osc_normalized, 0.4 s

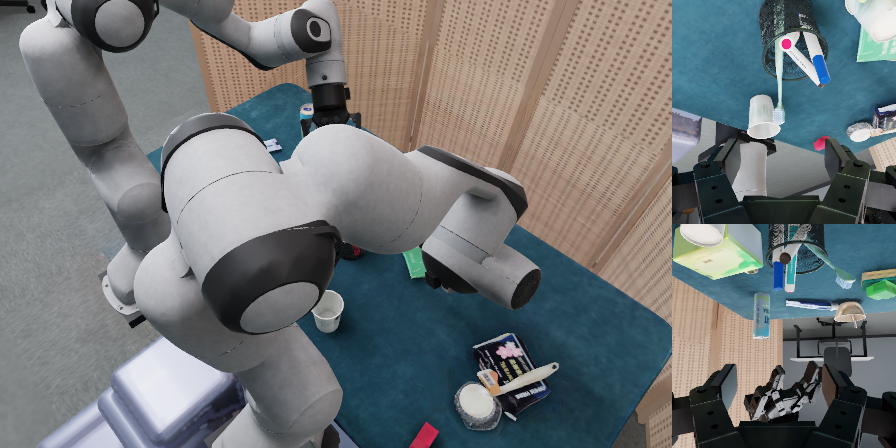R 390 -141 270, 17 90 -40, -98 19 0, 60. L 407 82 261, -36 -58 -73, 75 -64 14, 60. Camera -122 -538 1010, 41 48 -77, 76 -65 0

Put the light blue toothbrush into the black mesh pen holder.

[0.000, 0.000, 0.000, 0.000, 0.000, 0.000, -0.41, 0.002, 0.002, -0.002, 0.000, 0.000, 0.000, -0.42]
